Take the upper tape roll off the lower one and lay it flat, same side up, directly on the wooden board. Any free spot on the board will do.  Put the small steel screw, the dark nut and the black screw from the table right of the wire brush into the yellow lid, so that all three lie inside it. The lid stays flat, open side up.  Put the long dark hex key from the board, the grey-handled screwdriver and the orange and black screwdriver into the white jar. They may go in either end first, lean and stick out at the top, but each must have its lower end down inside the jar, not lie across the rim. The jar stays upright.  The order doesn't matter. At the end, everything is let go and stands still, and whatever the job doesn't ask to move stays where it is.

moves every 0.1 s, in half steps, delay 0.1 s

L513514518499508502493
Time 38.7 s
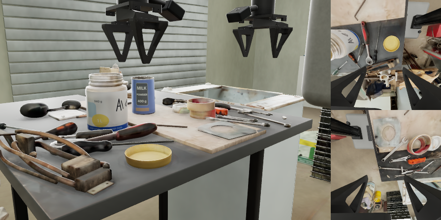C513 R560508438500600499443501582089e635419427 L483508387499600498558498419089e469419315

L522528535498518503493
R500502496 L535538547498524503482
L537538553497526505487
L535536556497526505493e501526576
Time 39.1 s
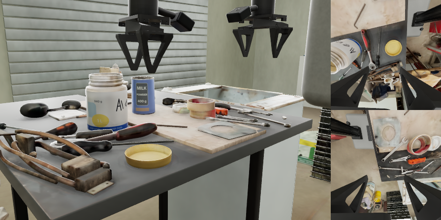C513 R560508438500600499443501582089e635419427 L488513394497600497549499413072e468424323

L522522538500518504500e501510551
L523520540502518505488
L526528547501524507488
L537536553498528503493
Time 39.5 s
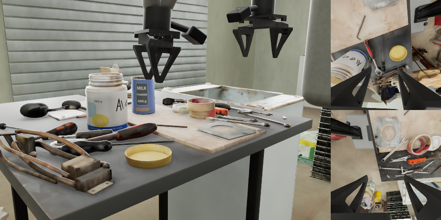C513 R560508438500600499443501582089e635419427 L493519402493600497536499407060e468429334

L541534553498530503488
L535534556501530507488
L536532546499528506493
L535528547499528506491
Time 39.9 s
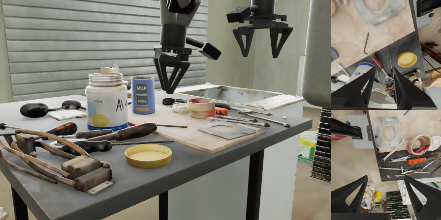C513 R560508438500600499443501582089e635419427 L501526412490599498518500402043e471434346

L536530550500532509491
L529522539501526507494
L531516535501528507488
L522514535500530509488
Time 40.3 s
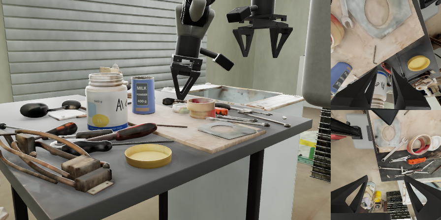C513 R560508438500600499443501582089e635419427 L508531421485599501499500400031e475438356

L518512526500524509494
L509514521502516505500
L499522513500512504500
L495526509500510504500
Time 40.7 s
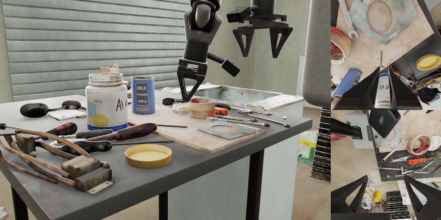C513 R560508438500600499443501582089e635419427 L511534426481598503484500401021e478439361

L503524506501508503500
L504520505501508503500
L502516505501506503500
L501516503
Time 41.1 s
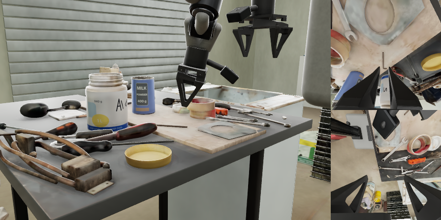C513 R560508438500600499443501582089e635419427 L511537428480598504480500402021e480441363

L501516503499506502500
L501514503499506502500
L498514503501506503500
L499510502
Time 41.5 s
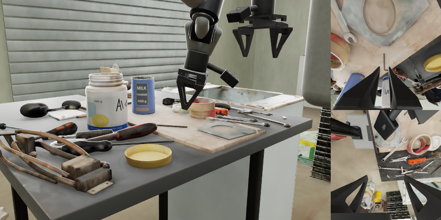C513 R560508438500600499443501582089e635419427 L512539429479598505477500403021e481442364

L499508497
L499504497
L499504497
L498504499
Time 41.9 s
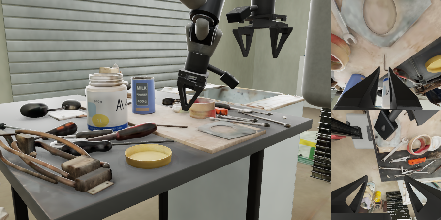C513 R560508438500600499443501582089e635419427 L512540429479598505476500403021e481443364

L498504499
hold
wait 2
L498508499
L497516501
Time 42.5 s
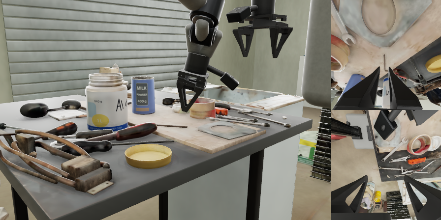C513 R560508438500600499443501582089e635419427 L511540429478598505476500403021e481443364

L497526501
L499532502501498498500
L501520503
L501518503
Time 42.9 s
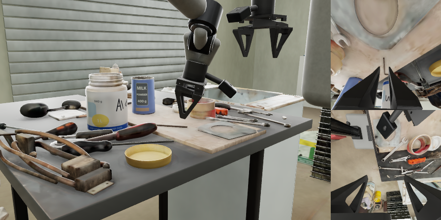C513 R560508438500600499443501582089e635419427 L510546429479598505477500403021e482446364

L499518506
L499520506
L500510504
L502506505
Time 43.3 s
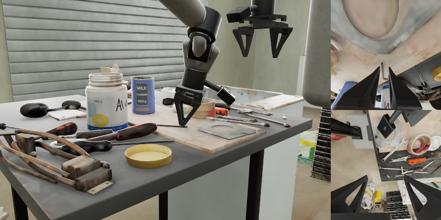C513 R560508438500600499443501582089e635419427 L510550429478598505477500403021e483449364

L499506506
L498508503
L499506506
L501504507
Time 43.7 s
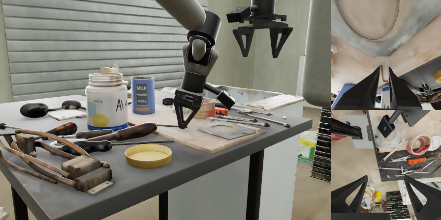C513 R560508438500600499443501582089e635419427 L510552429478598505476499403021e483450365

L499504506
L499506506
L498506508
L499508506
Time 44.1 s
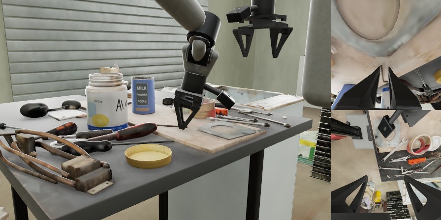C513 R560508438500600499443501582089e635419427 L510552429479598505476499403020e484450365

L499510506
L499510506
L497510505
L497510505
L499508506
L499510506
L497510505
L499510506
L499508506
L497510505
L497510505
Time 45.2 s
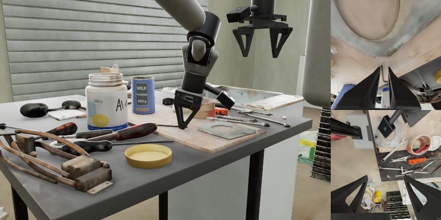C513 R560508438500600499443501582089e635419427 L510552429479598504476499403020e484450365

L499508506
L499510506
L497508505
L499510506
L499510506
L499506506
L497504505
L497504505
L497504505
L497504505500498500495
L497504505500498500495
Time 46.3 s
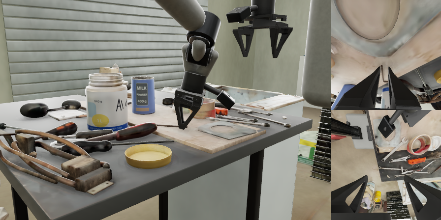C513 R560508438500600499443501582089e635419427 L510552429479598504476499403019e484450365

L497504505500498500492
L497504501500498500493
L496504500500498500494
L498504499500498500495
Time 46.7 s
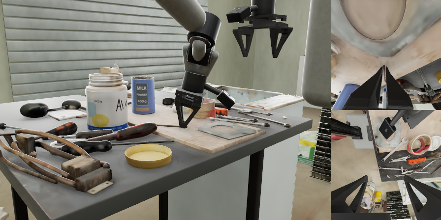C513 R560508438500600499443501582089e635419427 L510552430479598505476500403008e484450365

L499500502501498498495
hold
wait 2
L503486499500498500506
L505470498
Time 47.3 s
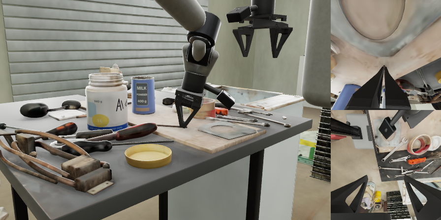C513 R560508438500600499443501582089e635419427 L510552430479598505476499403004e484449365

L500436500500494496500
L490410501499488490500
L469402501496478482500
L456402510498472476500
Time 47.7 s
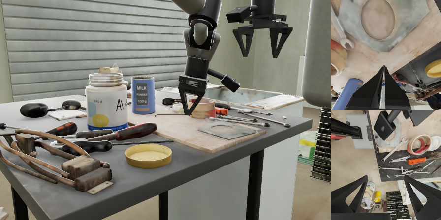C513 R560508438500600499443501582089e635419427 L512540429485599503480500402004e480444362

L451408505497470473500
L455414498495470472500
L459414500498472471500
L458414502500472470500
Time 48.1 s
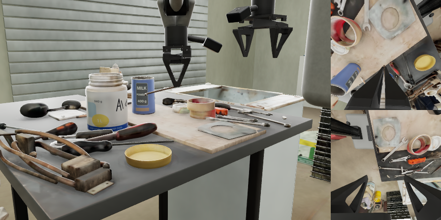C513 R560508438500600499443501582089e635419427 L505523430505600500500500400004e473436353

L456424501502472471500
L453432501502472471500
L452442503505472471500
L452452503505472471500
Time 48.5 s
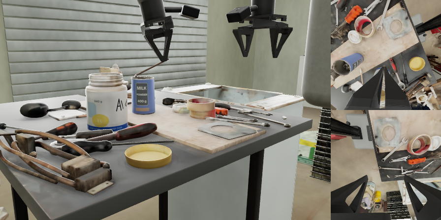C513 R560508438500600499443501582089e635419427 L497508432525597506519501402004e469431344

L451462502506472469500
L448466507508472470500
L439474507511470472500
L441478508511470472500
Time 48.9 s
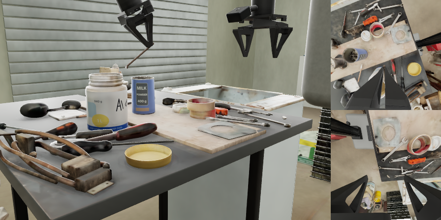C513 R560508438500600499443501582089e635419427 L488500433543589517537500407004e467431337

L443486507512474475500
L449490508512478479500
L459494507510482483500
L477494503506490490500
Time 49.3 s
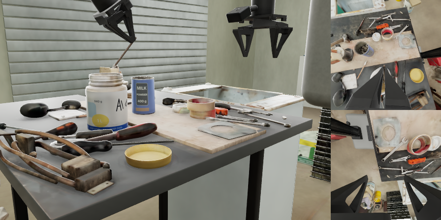C513 R560508438500600499443501582089e635419427 L478497435552580530551500414004e466433333

L481494505505492491500
L480492507507490492500
L475492507507490492500
L482494504504492493500
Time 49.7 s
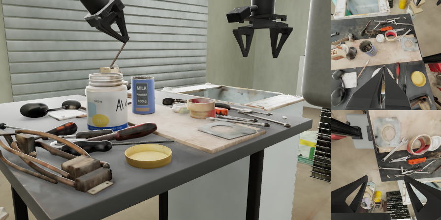C513 R560508438500600499443501582089e635419427 L474497436555575538557500418004e466435332

L482494504504492493500
L485494506506494494500
L484494505505494496500
L485494503503494495500
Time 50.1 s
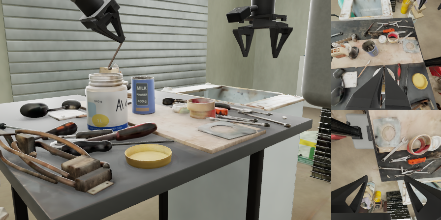C513 R560508438500600499443501582089e635419427 L471497437556572542560500420004e466437331

L485492506505494496500
L488492505
L495494502
L497492501
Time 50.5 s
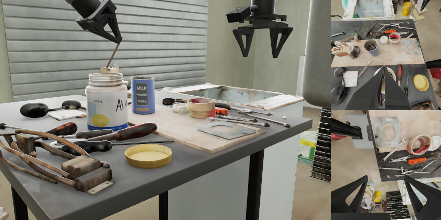C513 R560508438500600499443501582089e635419427 L470497437556570544562500422004e466437331

L496492503
L496492503
L496492503
L497492501
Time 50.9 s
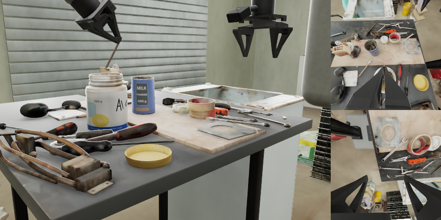C513 R560508438500600499443501582089e635419427 L469497437556570544562500422004e466437331

L499496502
hold
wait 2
L498516499
L497534498497500501500
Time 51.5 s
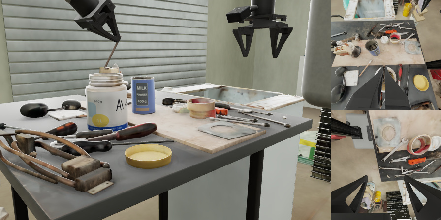C513 R560508438500600499443501582089e635419427 L469497437556570545563500422004e466438331

L496562495496500503500
L498574495495502504500
L502560497
L501548498
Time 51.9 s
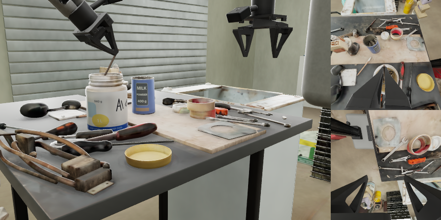C513 R560508438500600499443501582089e635419427 L467506437555571544563500422004e466442332

L500540500499500502500
L499542497
L501534498496500503500
L501522498
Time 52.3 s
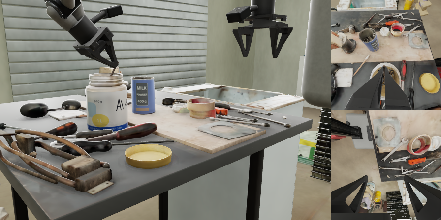C513 R560508438500600499443501582089e635419427 L467514436554572543563500422004e467445334

L501516498
L499518497
L499522497
L501520498
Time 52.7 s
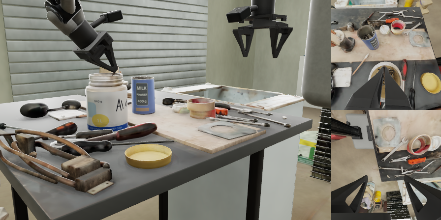C513 R560508438500600499443501582089e635419427 L466516436554573543563499422004e468447335

L501518498
L501516498
L498516499
L500510500499500502514
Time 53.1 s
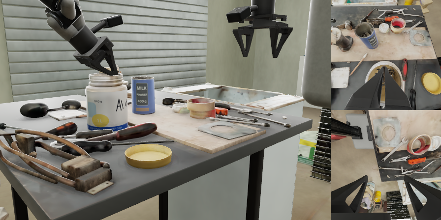C513 R560508438500600499443501582089e635419427 L467519436554573542562499422004e468448335

L500506500499500502511
L500504500499500502507
hold
hold
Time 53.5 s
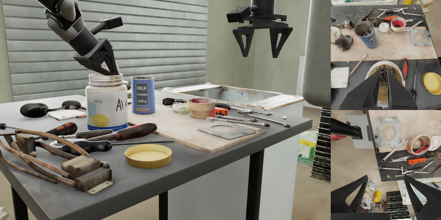C513 R560508438500600499443501582089e635419427 L466520436554573542563499422014e468449335

hold
hold
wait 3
L492482493
L483466486
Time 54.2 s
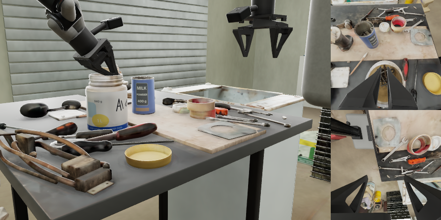C513 R560508438500600499443501582089e635419427 L466520436553573542563500422014e468448335

L464460471499498506500
L447462456497496510500
L452470459497494510500
L452496459496492511507
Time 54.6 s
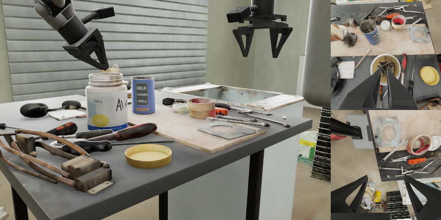C513 R560508438500600499443501582089e635419427 L460513430549576543564502423014e466443331

L452518459496492516507
L451534452492492518505
L468524464493494512500
L468526466495494509500
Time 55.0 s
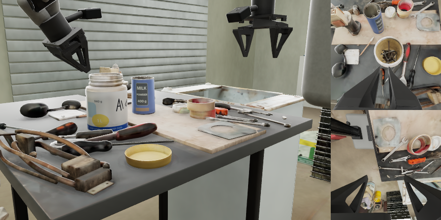C513 R560508438500600499443501582089e635419427 L450515424538582543568507427020e466439326

L459532463494494510500
L448542453493494512500
L462530465496496507500
L465528469497496505500
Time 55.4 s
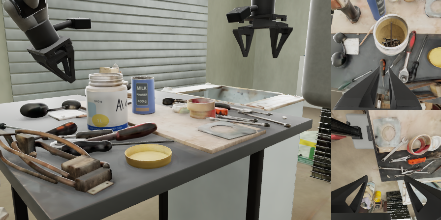C513 R560508438500600499443501582089e635419427 L442521417530586541570509429020e466440325

L457532467498496508500
L443538459496492511500
L466526472496494507500
L466526474497496505500
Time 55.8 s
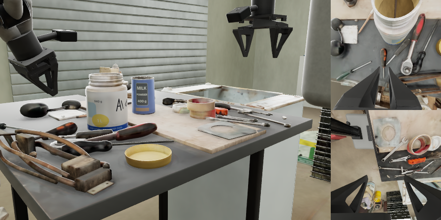C513 R560508438500600499443501582089e635419427 L434528411524589540572512432020e466441324

L454528472498496508500
L447534463496494507500
L470530472496496503500
L487530490499498502500
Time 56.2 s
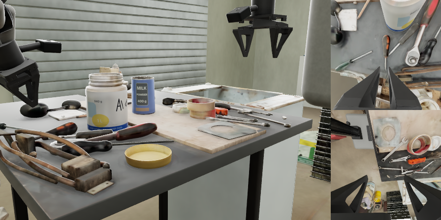C513 R560508438500600499443501582089e635419427 L424533405517591539574514434020e466444325

L493532501
L494532503499500502500
L495530497
L497520501
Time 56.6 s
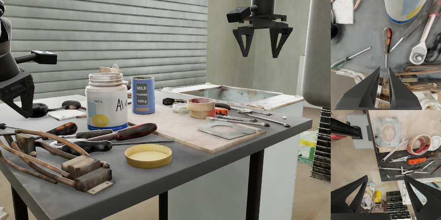C513 R560508438500600499443501582089e635419427 L422538404516591538574515434020e467448327

L497516501
L498514499500500500500
L501514498
L498512499
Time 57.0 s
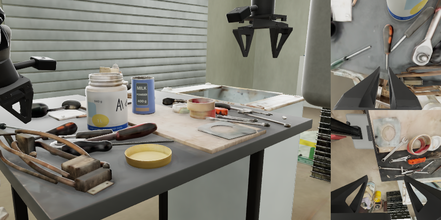C513 R560508438500600499443501582089e635419427 L421541404515591538574515434020e468450329

L497512498
L498512499500500500500
L504510497
L504506497
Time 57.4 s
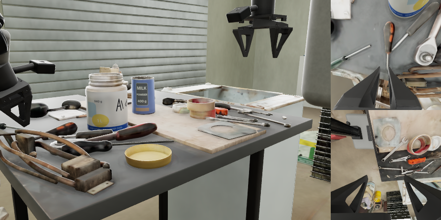C513 R560508438500600499443501582089e635419427 L420543404514591538574516435020e468452331

hold
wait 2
L507514504497500498500
L511530509492498498500
L517538514490498497500
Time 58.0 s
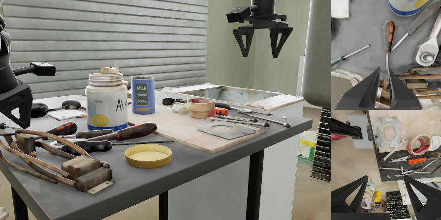C513 R560508438500600499443501582089e635419427 L420545404514592537574515435020e469453332

L519536520491500495500
L510526515
L508518511
L505512507
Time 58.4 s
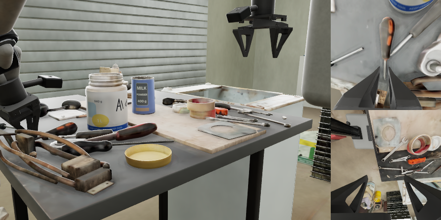C513 R560508438500600499443501582089e635419427 L422551407515593532575511435020e471457338

L504510505
L503508502
L504508500
L504508500
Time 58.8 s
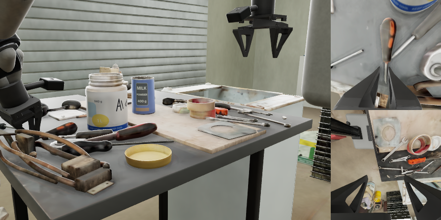C513 R560508438500600499443501582089e635419427 L423553408515593533575511435020e472458340

L505508498
L504506497
L505504496
L505504496500500500494
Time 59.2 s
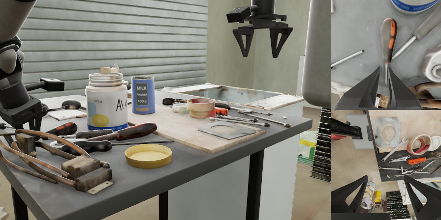C513 R560508438500600499443501582089e635419427 L423553409515593533575511435020e472459341

L504504497500500500494
L502502497500500500489
L498500499500500500491
L498500499500500500493
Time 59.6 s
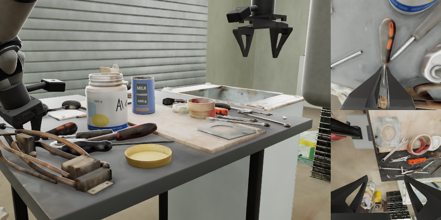C513 R560508438500600499443501582089e635419427 L423554409516593533574511434009e472459340

L497498501500500500495
L498500499500498500495
L498500499500498500495
L497484496500500500504
L495468493
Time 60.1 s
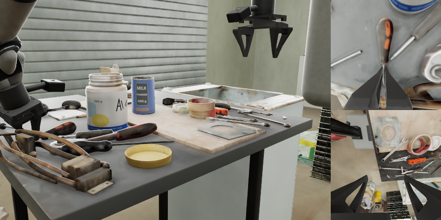C513 R560508438500600499443501582089e635419427 L423554408516593533575510434006e472458340

L491436491495502504500
L486412492491502509500
L485386515485508519500
L488380525477512524500
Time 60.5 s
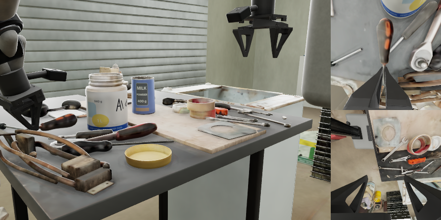C513 R560508438500600499443501582089e635419427 L424544405514596526574508433006e468450334

L496378537475516527500
L502384538475516527500
L504388534474514529500
L502390533476514530500
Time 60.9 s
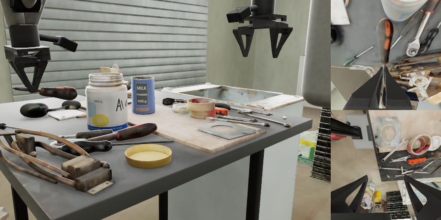C513 R560508438500600499443501582089e635419427 L424523410498600507566507425006e466436334

L511396538477516528500
L520404541477516528500
L529418539479516529500
L533426539481518530500
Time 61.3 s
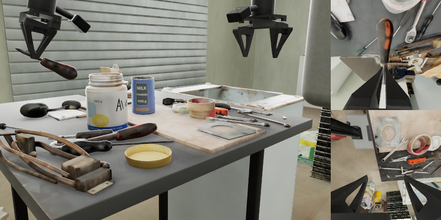C513 R560508438500600499443501582089e635419427 L425505414478597490558505418006e468427340

L539438538481518530500
L540442536481516530500
L547452538482518531500
L552456538484518532500
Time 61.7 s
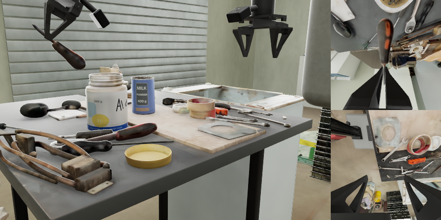C513 R560508438500600499443501582089e635419427 L432495419456587479548503412006e471421347

L557466537484518532500e538460558
L559470538484520532500e546458565
L558472539487518532500
L551474536492516527500
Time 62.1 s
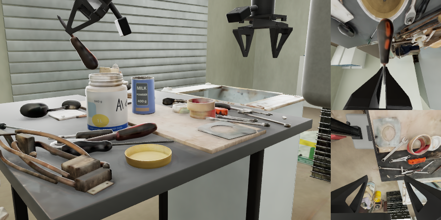C513 R560508438500600499443501582089e635419427 L443492423436572475536499407006e477415357

L542482528494512524500
L534492517495510518500e540478543
L526494515497508514500e542476540
L523486520498508512500
